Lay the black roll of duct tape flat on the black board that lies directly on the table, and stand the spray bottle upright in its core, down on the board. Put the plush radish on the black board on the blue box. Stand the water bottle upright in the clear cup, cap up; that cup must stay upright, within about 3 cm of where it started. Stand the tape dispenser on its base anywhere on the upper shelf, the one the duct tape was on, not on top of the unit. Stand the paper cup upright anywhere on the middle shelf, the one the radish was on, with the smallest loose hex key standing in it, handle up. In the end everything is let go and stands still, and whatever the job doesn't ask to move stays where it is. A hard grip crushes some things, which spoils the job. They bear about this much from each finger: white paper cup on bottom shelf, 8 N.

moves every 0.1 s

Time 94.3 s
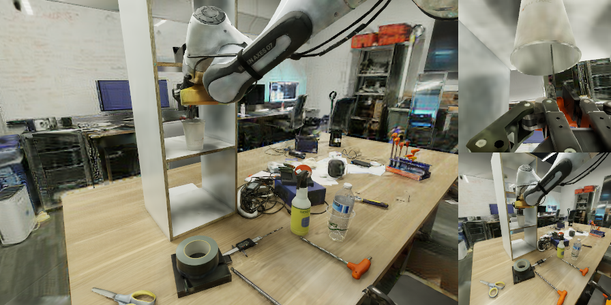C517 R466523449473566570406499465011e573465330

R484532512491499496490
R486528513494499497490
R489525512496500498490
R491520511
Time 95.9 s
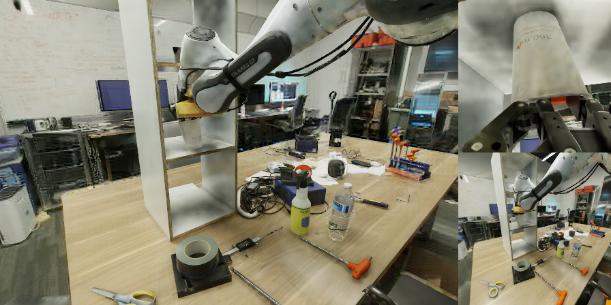C517 R462536452475572564407500464020e568472337

R502499499
R502499499
R502499500
R502499500
R502499500
R502499500
R502499500
R502499500
R502499500
R502499500
R502499500
R502499499
R502499499
hold
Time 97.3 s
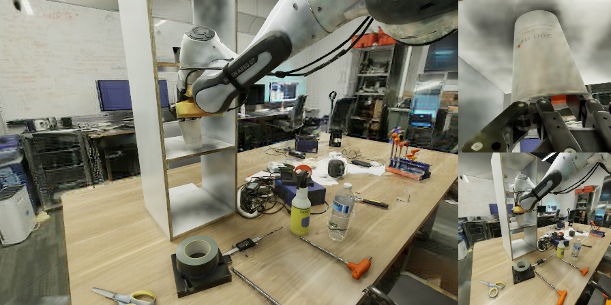C517 R462535452475572565407500464020e568472337

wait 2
R501501498
R501501498
R502499497
R502496495
R504488490
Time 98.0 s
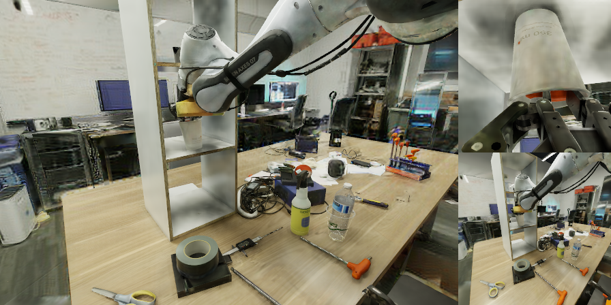C517 R463534452476572565407500464020e569471336

R506482485
R515477482498503500500
R523474479496505500500
R544476480490512500500
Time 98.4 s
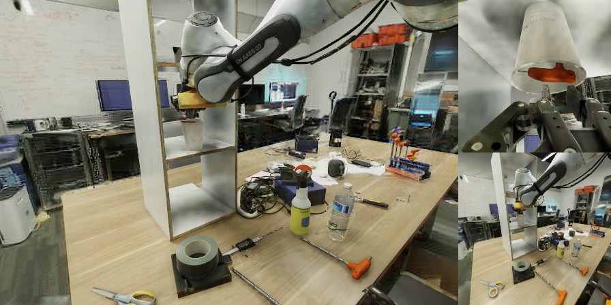C517 R466528450477572566406501466020e571468333

R561478482486518500500
R577490485483521501500
R584501486482522501500
R584522485482521502540
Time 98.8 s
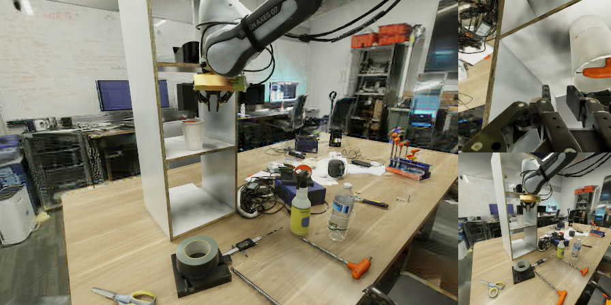C517 R487523447492580559401499487020e578461326

R582537484482519502540
R579547482482518503538
R578550481482518503529
R578547480482519504521
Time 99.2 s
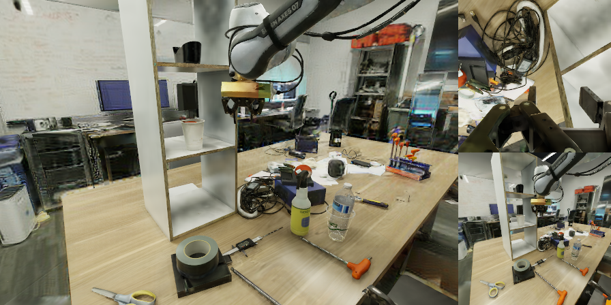C517 R517536444503591542401499511052e585458321

R577543480482520505512
R576538479481521506500
R575534480481521506500
R574532480481522508500
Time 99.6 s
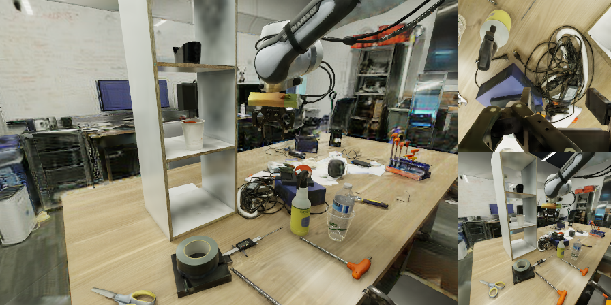C517 R543549439508597523406500535060e590456320

R573531482481522509500
R566528484482520510500
R559525486484518510500
R534516491490511508500
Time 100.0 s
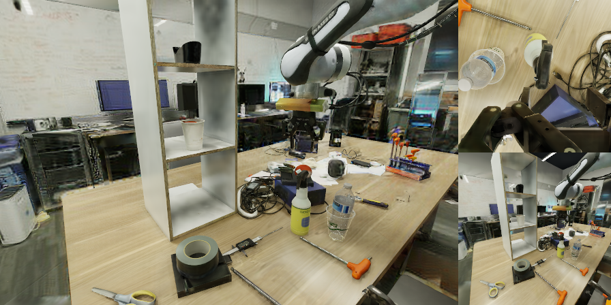C517 R566558434505600503417502555060e594456320

R512508496495505506500
R495503500498501504500
R488501501499499504500
R488500501499499504500
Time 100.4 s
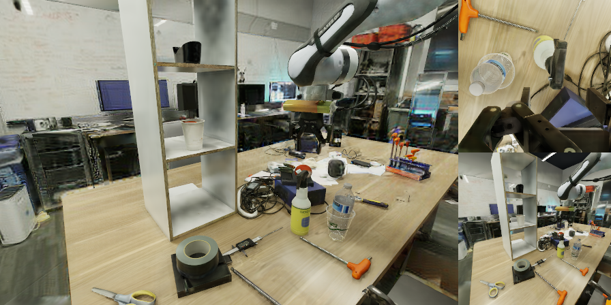C517 R569559433503600501419502558060e595456321

R489500502499499503500
R491500502499498502500
R494500503
R497500504
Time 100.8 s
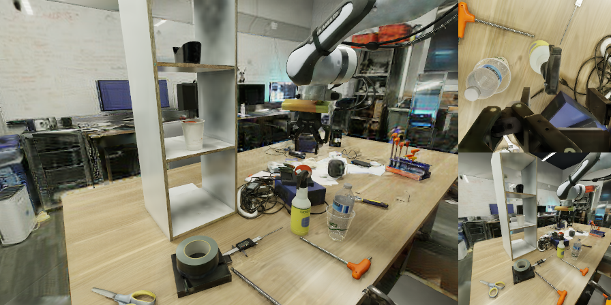C517 R567559433501600500418500558060e595456321

R499500504
R500500504
R500501503
R500501503
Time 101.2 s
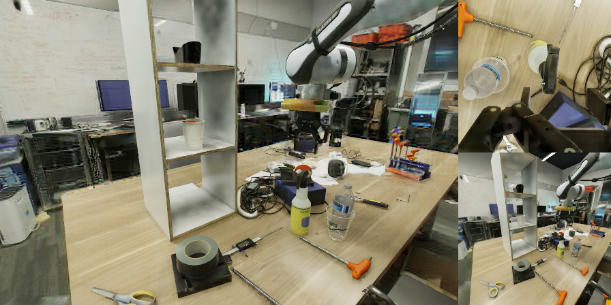C517 R567559433500600500418500557060e594456321

hold
hold
hold
hold
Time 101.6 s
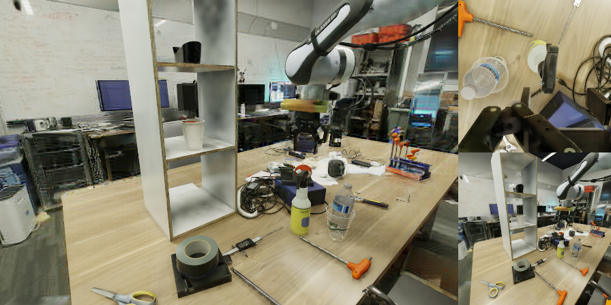C517 R567559434500600500418501557060e594457322

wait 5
R502504500500501500500
R502509500500502500500
R503524503500505500500
R503538505501507500500
R503550507501509501500
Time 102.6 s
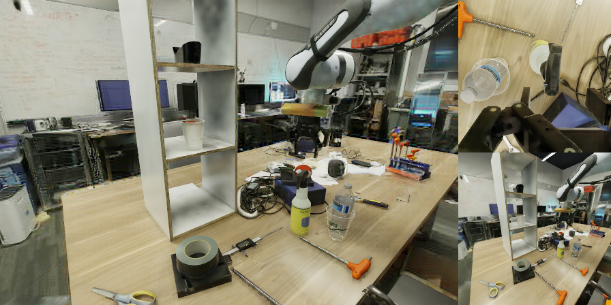C517 R568564435501600499420501559060e594458325

R503556508502509501500
R502552506502508500500
R501546505502506500500
R500540503502504500500
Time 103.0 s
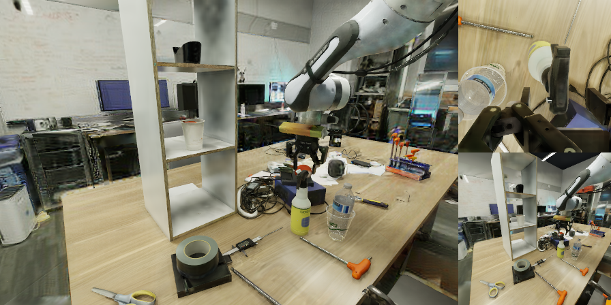C517 R568579436500600498423501563060e593461332

R500537502502503500500
R501530502502503500500
R501526501503503500500
R501516501503503500500
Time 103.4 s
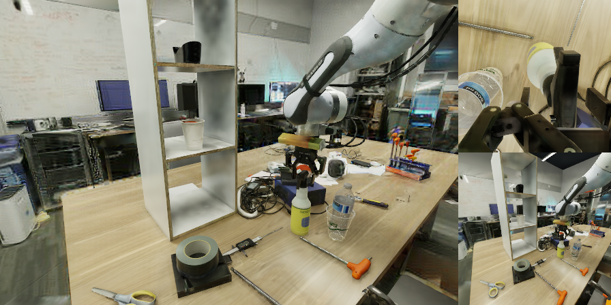C517 R568588436500600498423502564060e592463336

R501509501503503500500
R501504500503503500460
R501502500503503500460
R501502500502502500460
